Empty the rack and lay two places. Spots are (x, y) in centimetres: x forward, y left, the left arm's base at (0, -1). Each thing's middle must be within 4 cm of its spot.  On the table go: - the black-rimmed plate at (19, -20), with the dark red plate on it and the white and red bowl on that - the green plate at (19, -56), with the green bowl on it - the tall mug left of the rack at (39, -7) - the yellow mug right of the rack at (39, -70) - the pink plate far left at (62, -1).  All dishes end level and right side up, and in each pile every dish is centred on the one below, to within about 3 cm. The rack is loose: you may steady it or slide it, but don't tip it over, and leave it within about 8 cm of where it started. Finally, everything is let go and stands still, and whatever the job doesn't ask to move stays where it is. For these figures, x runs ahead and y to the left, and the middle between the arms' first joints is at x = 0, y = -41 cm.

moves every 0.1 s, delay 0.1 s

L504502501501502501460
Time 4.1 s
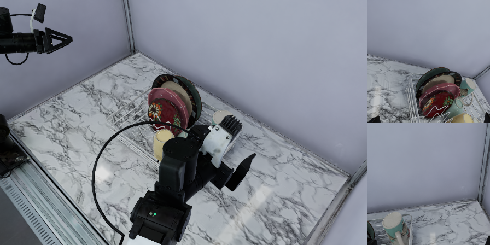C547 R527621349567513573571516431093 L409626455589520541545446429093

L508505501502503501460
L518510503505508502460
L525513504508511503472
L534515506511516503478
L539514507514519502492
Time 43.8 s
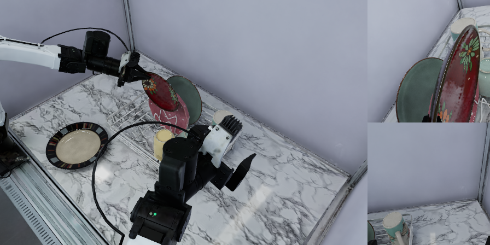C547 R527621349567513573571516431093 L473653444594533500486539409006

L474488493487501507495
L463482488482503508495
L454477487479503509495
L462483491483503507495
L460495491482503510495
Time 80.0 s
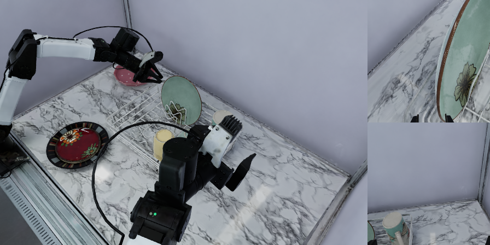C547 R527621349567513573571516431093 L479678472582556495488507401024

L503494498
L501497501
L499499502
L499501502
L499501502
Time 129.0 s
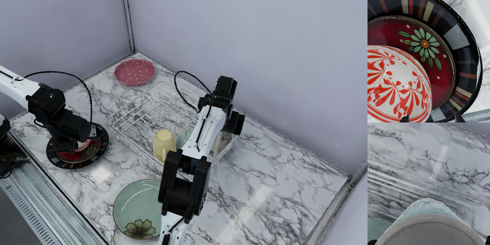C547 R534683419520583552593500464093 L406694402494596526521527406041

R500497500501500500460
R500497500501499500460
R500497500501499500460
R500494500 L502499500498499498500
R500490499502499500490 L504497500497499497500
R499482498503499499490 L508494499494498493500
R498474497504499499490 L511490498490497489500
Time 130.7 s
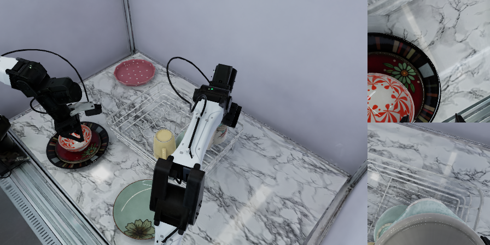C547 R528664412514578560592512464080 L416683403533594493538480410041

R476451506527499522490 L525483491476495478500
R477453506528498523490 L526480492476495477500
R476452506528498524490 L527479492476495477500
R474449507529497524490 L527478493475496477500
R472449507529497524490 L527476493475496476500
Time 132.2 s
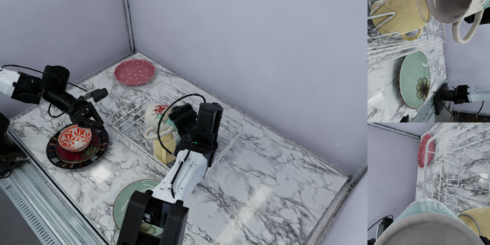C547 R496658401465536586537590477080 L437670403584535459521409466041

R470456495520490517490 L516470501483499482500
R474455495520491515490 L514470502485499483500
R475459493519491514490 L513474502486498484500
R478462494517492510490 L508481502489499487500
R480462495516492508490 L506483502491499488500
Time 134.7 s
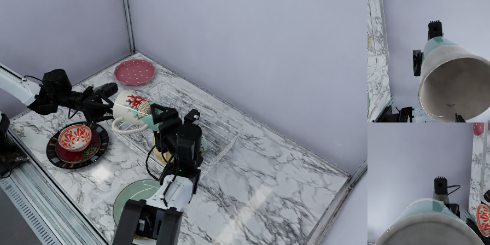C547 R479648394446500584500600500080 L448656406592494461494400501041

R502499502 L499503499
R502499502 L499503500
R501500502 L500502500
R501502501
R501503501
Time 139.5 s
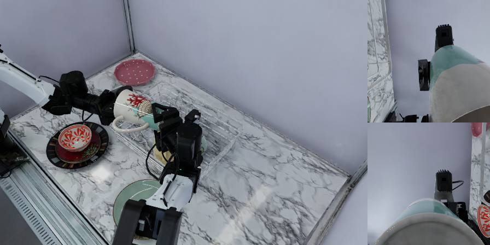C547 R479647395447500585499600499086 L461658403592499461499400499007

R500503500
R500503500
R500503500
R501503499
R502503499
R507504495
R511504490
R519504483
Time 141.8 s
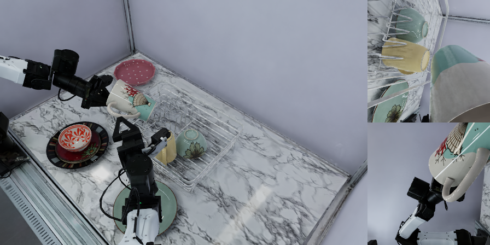C547 R459647381461488591499599512094 L445665422590538478539408502006

R504539504487508500500 L480458537505492505494
R506540505486506500500 L478459537505493506494
R507541505486505499500 L480461534505494506494
R506542504486504499500 L479464536505494508494
R504542504486503499500 L477469536504494510494
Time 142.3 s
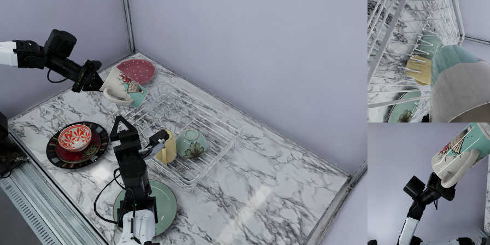C547 R458646381468486594498599514094 L434661438582556490557418506006

R504543504485503499500 L480473531504495509494
R503539504486502499500 L480482533503495511494
R502531504488501499500 L479491534502495515494
R500521502491500499500 L483492529501496513494
R500513501495500500500 L481494531501496514494
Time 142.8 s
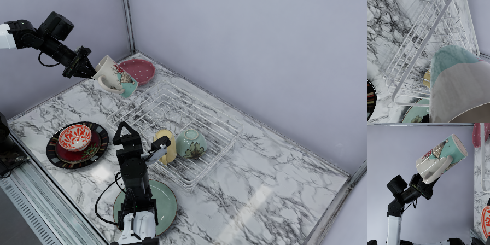C547 R459654382470495595500600506094 L425658450570572498571431510006

R500506500 L478496531501496516494
R500502500 L484494524501497512494
L482500527501497515494
R500497500 L479505526501497517494
R500497500 L484501521500498513494
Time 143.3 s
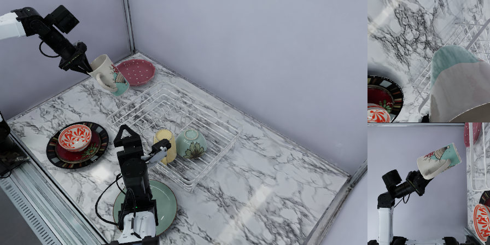C547 R460657382470498596500600502094 L417662460552586501585449514006

R500498500 L482506524500497515494
R500498500 L479510523500497518494
R500498500 L477516525499496522494
R499498500 L475523527499495525494
R500498500 L474526523499496524494
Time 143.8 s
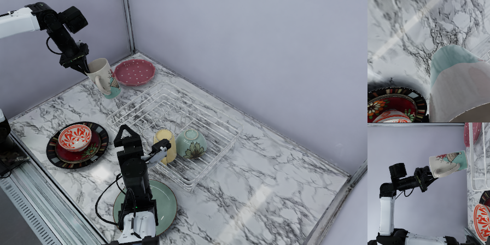C547 R460657382470498596500600502094 L410670469529596501594471517006

R500498500 L477523518499496520494
R500497500 L482514512500497514494
R500497500 L487509509500497509494
R500498500 L490508507500497506494
R500498500 L491510505499497506494
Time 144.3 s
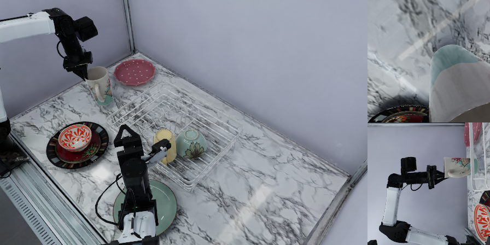C547 R460657382470498596500600502094 L405680474509600501598491519006

L492511504499497505494
L493513503498498504494
L494512503498498503494
L495511503499498502494
L496511503499497502494
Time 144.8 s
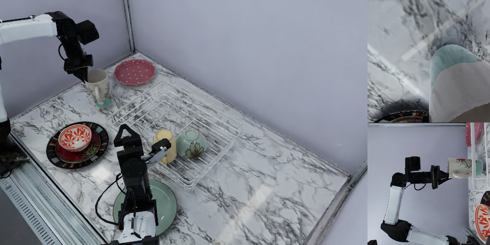C547 R460656382470498596500600502094 L404683474506600501598493519006

L496510503499497502494
L496508503499497502494
L496505503499497502494
L496504502499497502494
L495503502498497502494
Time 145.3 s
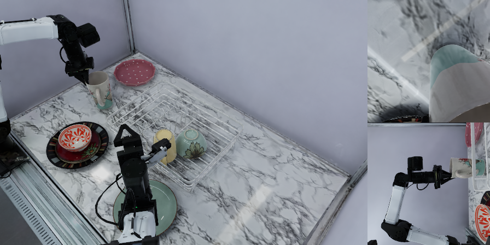C547 R460656382470498596500600502094 L404686475507600502598493519006

L495503501498497502494
L495502501498497502494
L495502501498497503494
L495502501498497502494
L496500500499498502494
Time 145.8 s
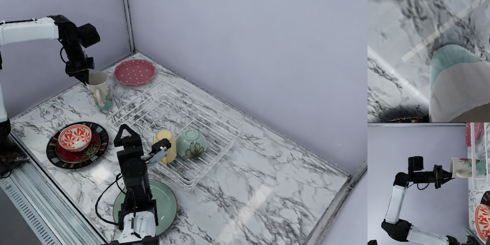C547 R460656382470498596500600502094 L404687475506600502598493519006

L496499499
L497499499
L497499500
L497499500
L497499500
L498499500
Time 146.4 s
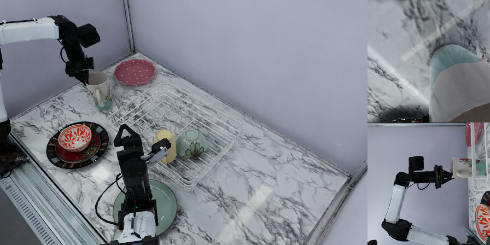C547 R460656382470498596500600502094 L403687475506600501598494521006

hold
hold
hold
hold
hold
hold
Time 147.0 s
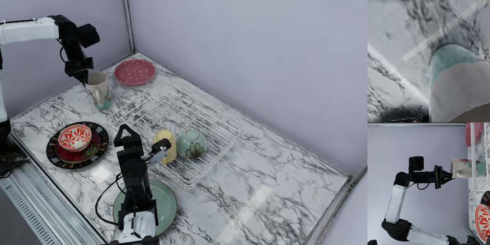C547 R460656382470498596500600502094 L403687475505600501598495521006

L502499499
L502499500
L502499500
L502499500500500499536
L503499500500500499536
L502500500500500499529
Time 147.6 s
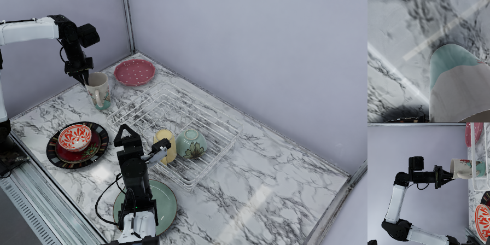C547 R460656382470498596500600502094 L403686476505600501598495521026

L501502498
L500503498
L500503498
L500503498
L499499498
L499495498
L499486498499501500500
L500477497499502500500
L504469494501506499500
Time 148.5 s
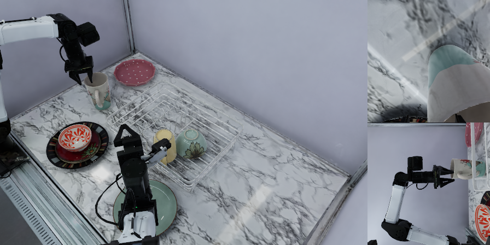C547 R460656382470498596500600502094 L403684476505600502598494521041

L506467489501510498500
L510471481501516497500
L515473476502522496500
L521474472504526494500
L523472472506529491500
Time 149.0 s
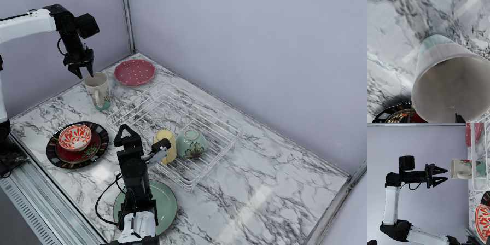C547 R460656382470498596500600502093 L407676473508600503599491510041

L525471473507530489500
L526471475508530488500
L529474476508530488500
L532477477508530487500
L534478478509530486500
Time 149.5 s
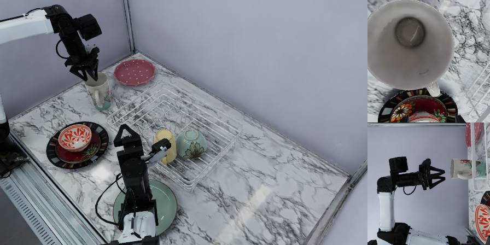C547 R460656382470498596500600502093 L415671462516599502596485478041

L535478478509531485500
L536479478509531484500
L537480477509531484500
L537483477509531484500
L537484477509531484500
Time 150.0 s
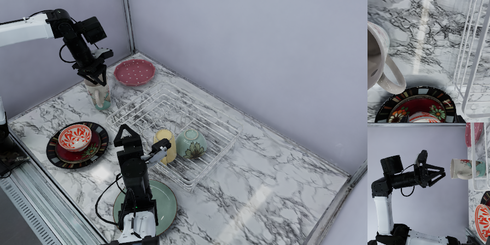C547 R460656382470498596500600502093 L426669454526596501582478447041

L537487476509531485500
L537489476509531485500
L538493475508531485500
L539496475508531486500
L539501475507531487500
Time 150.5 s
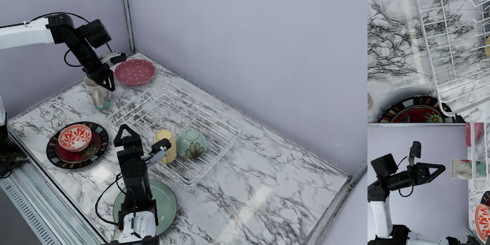C547 R460656382470498596500600502093 L436667446537593498559474424041

L539506475507532488500
L540508474507532488500
L541507474507532487500
L542505473507532485500
L542503473507532485500
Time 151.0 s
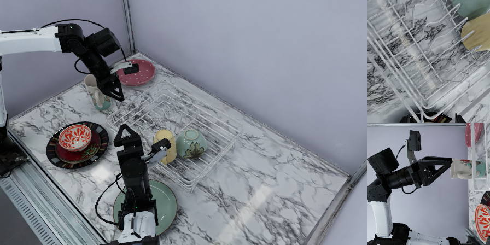C547 R460656382470498596500600502093 L447670437544589490529475408041

L543502473507532484500
L543500472507532483500
L543499471507532483500
L542499471507532483500
L542499470507532482500
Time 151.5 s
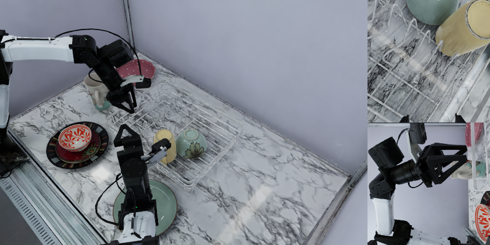C547 R460656382470498596500600502093 L458675428547586479495479402041

L540500470507532483500
L530497477505525485500
L529496478504523486500
L525495480504522487500
L527494480504521487500
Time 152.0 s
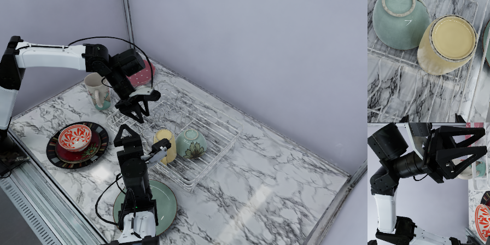C547 R460656382470498596500600502093 L468679419549582470463488408041

L521496482503517489500
L516497482502516491500
L515496484501514491500
L516495485501514491500
L514497485501513492500
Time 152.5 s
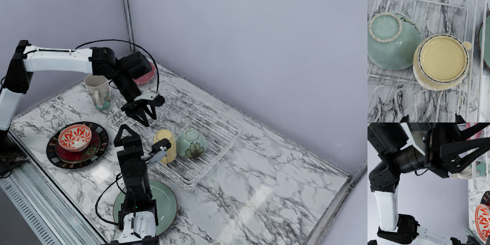C547 R460656382470498596500600502093 L474680416549580465449494414041

L513497485501512492500
L512497484501512493500
L513496484501512493500
L512495486500510493500
L507496488500508495500
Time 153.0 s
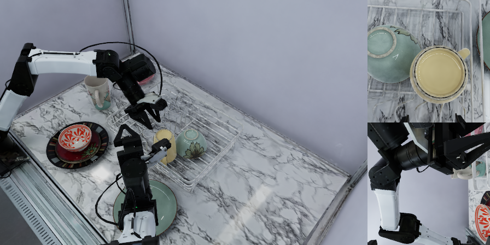C547 R460656382470498596500600502093 L477680413550579463442498419041

L504497490499507496500
L504497491499506496500
L504496491499506496500
L504497492499505497500
L504497493499504497500
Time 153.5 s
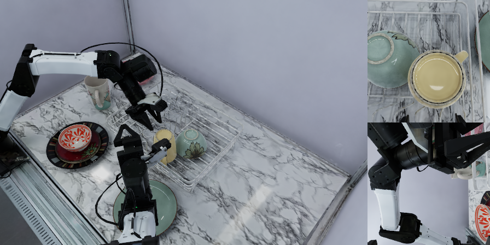C547 R460656382470498596500600502093 L478680413550578462439499420041

L504497495499503497500
L502498497
L502498499
L502498501
hold
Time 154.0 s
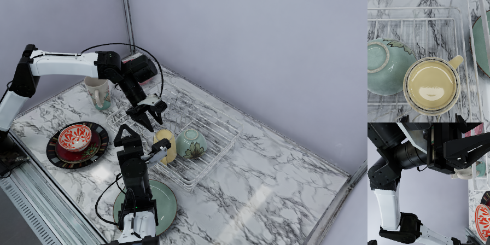C547 R460656382470498596500600502093 L478680410550576459436500423041

hold
hold
hold
hold
L499503500500500501540
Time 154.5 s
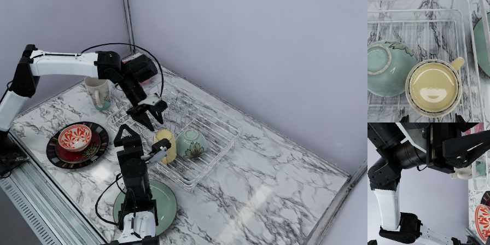C547 R460656382470498596500600502093 L479679411551576459436501423041

L500504499500499501540
L501507498500499501537
L502511496500499501513
L502514495500500501508
L503516494
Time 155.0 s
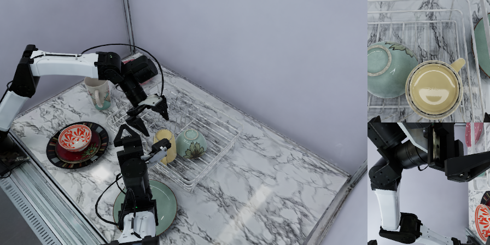C547 R460656382470498596500600502093 L479680410551575459436501423092

L507519493
L510523491
L509523493500498503500
L509524493500498503500
L509520496500497503500
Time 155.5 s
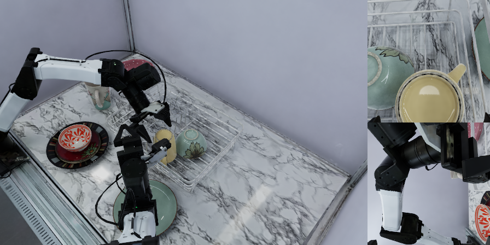C547 R460656382470498596500600502093 L481685407550575457434501425092

L510515498501497501500
L510512498501496501500
L510508499501496500500
L510506499501496500500
L511506500501497499500
